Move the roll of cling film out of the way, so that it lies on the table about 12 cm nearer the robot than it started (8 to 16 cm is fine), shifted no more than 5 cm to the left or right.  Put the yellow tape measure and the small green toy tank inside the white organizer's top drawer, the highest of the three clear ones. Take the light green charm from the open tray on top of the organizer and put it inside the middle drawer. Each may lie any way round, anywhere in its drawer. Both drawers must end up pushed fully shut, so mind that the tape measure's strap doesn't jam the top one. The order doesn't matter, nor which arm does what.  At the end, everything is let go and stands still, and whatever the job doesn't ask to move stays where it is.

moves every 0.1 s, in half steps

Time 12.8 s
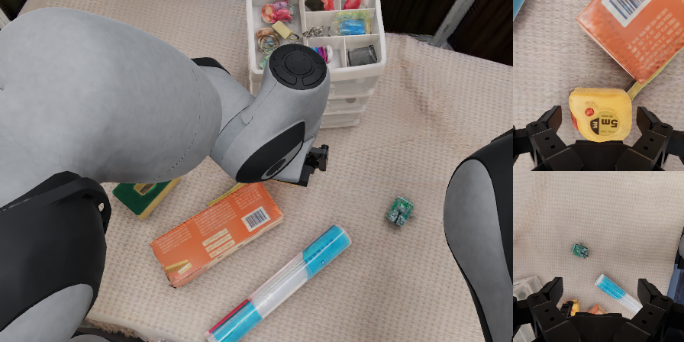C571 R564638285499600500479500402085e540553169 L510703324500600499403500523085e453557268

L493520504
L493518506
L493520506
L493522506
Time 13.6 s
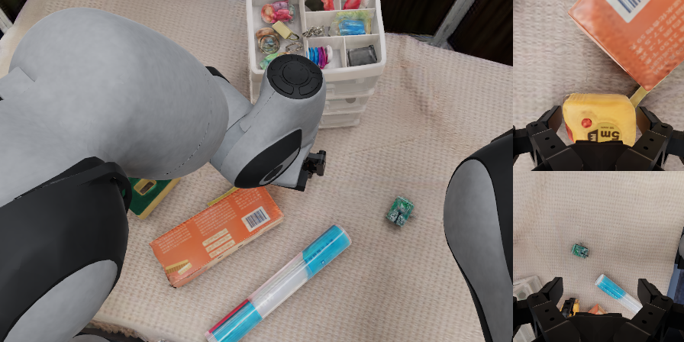C571 R564638285499600500479500402085e540553169 L509708324500600499403501524085e455560270

L496502507
L495502505
L493502506
L495502504
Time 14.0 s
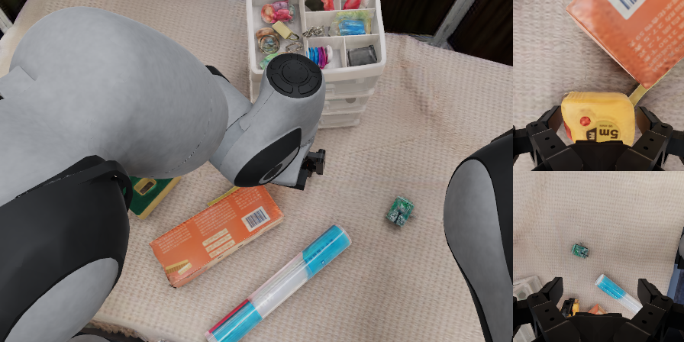C571 R564638285499600500479500402085e540553169 L509708325500600499403500524085e455560271

hold
hold
hold
hold
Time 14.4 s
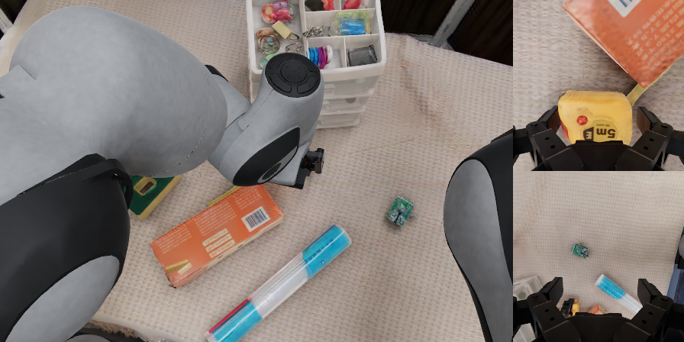C571 R564638285499600500479500402085e540553169 L509708325500600499403500523085e455560271

L502498499502500499460
L502498499500500500460
L501498498500500500460
L501500496500500500460
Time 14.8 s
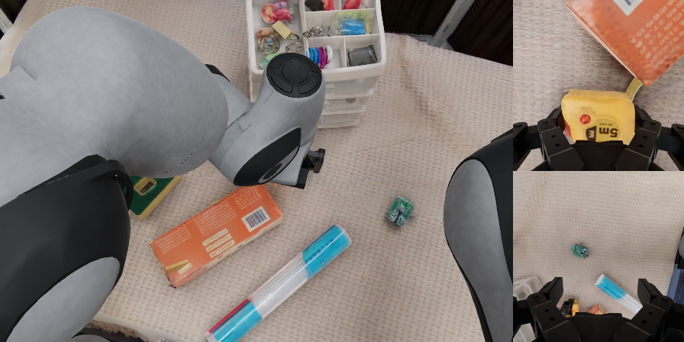C571 R564638285499600500479500402085e540553169 L509707325500600500403500523070e455560271

L497470497501500502460
L497440497501500502460
L497422497501500502460
L493396496501498502490
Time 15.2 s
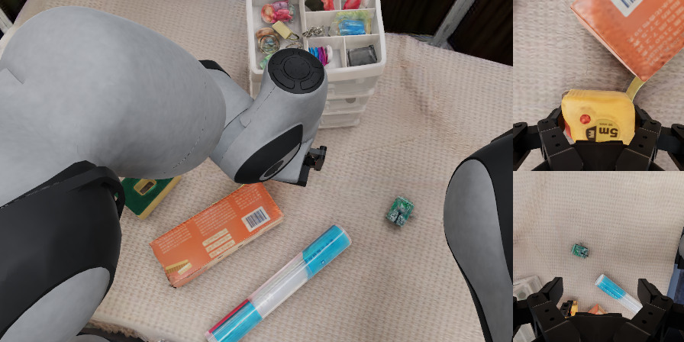C571 R564638285499600500479500402085e540553169 L510704326500600501403500523070e453558268

L491382492498494501490
L490384488498492501490
L481390483498478499490
L471398479496462499490
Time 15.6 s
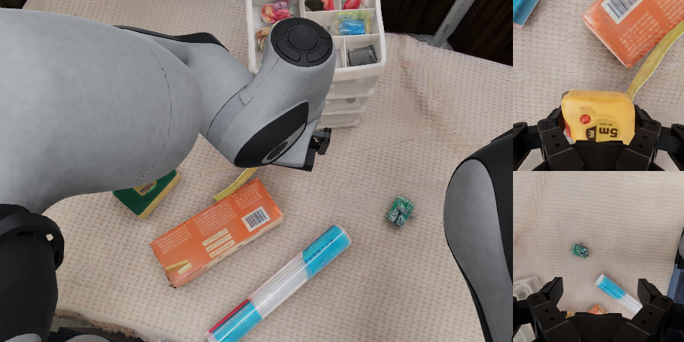C571 R564638285499600500479500402085e540553169 L509690327499600502401499517070e448553261

L462414476496452499490
L453428474496446499490
L451440474495444497490
L449450473495442497490
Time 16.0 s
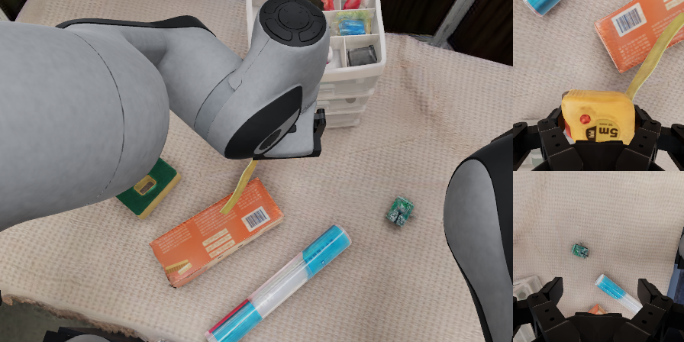C571 R564638285499600500479500402085e540553169 L505681327499600502400499490070e443549255

L449454475497442497490
L449456475497442497490
L451458474497442497490
L453456474495442497490
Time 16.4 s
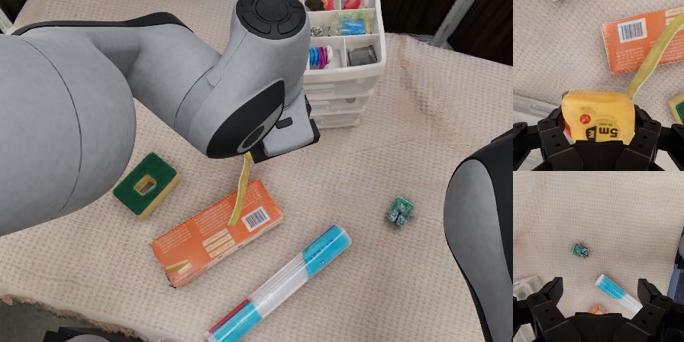C571 R564638285499600500479500402085e540553169 L500678326499600502406500466070e439548251

L453456474495444497490
L454456476497444497490
L454458476497442497490
L453458474497442497490
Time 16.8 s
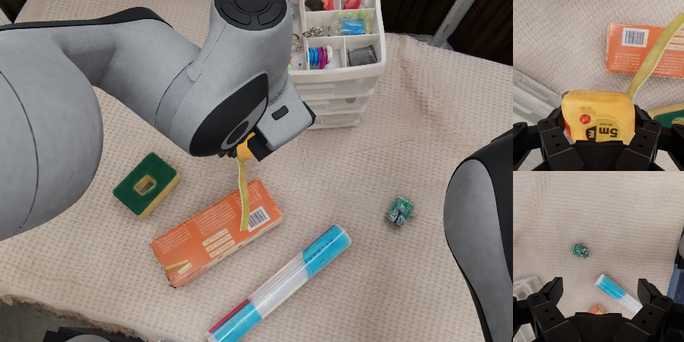C571 R564638285499600500479500402085e540553169 L495673326499600501422500438070e435546246

R487508514501484496500 L453458474497442497490
R473514530502468491500 L453458474497442497490
R461522544503454489492 L453458474497442497490
R455528552502446485492 L453458474497442497490
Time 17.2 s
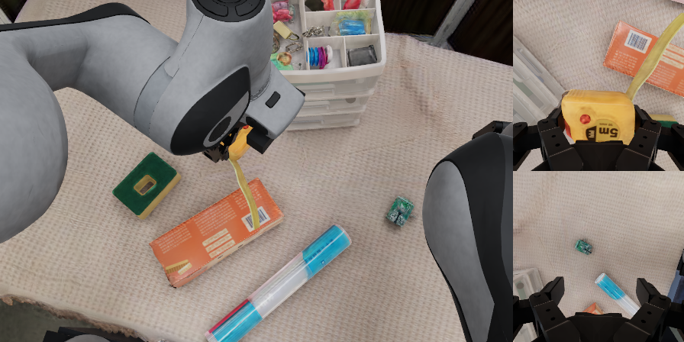C571 R561638289502600502492502400080e541552171 L489670325499600501443500418070e432545242

R455532554501442483490 L455458473497444497490
R457532554501440483500 L455460473497444497490
R458530556501440483492 L457460473497444497490
R458528556502442485500 L457460473497442497490
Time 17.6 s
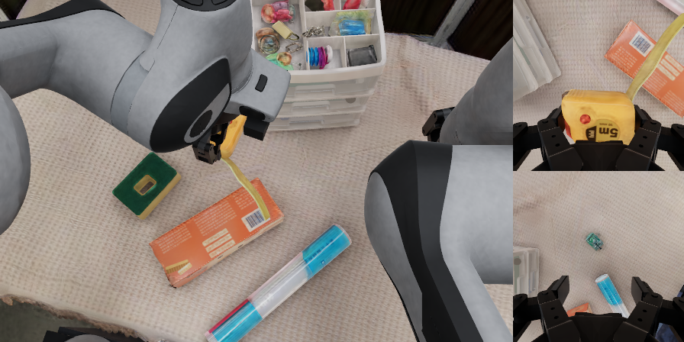C571 R555642295508600505517503402072e543550176 L484666325498600501465500406070e429545238

R458528558502442485493 L457460473499442496490
R456528558504442484500 L457460473499442496490
R456528558504440486493 L459462472499444496490
R454528559504440486500 L460462470497444497490
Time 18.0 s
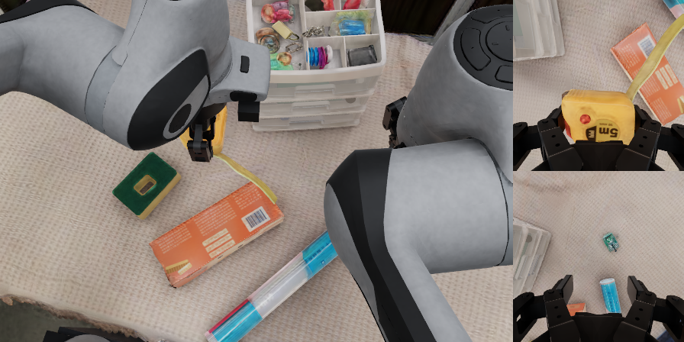C571 R547646303513599511547503412062e545548183 L478662324499600501498501400070e426545232

R454528559506440486494 L460462470497444497490
R454528559507442488500 L461462472497442497490
R454528557509442487493 L461462472499442498490
R454528557509442487500 L461462472499442498490
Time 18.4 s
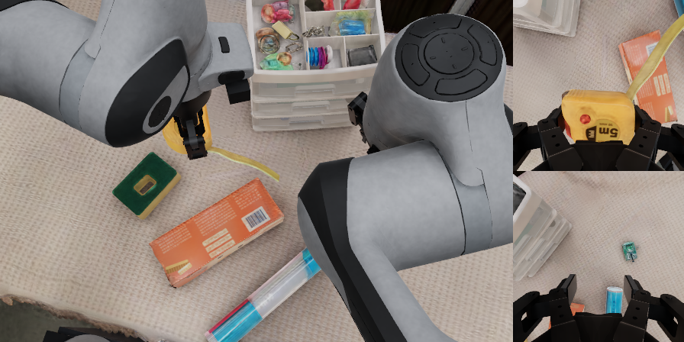C571 R541650311515597519570504429054e546546189 L473658324499600501527501404070e424545227

R454528557509440489494 L463464471499444498490
R451530555509440489500 L463464471499444496490
R451530555510442491494 L461464472499444496490
R451530555510442491495 L461464472499444496490
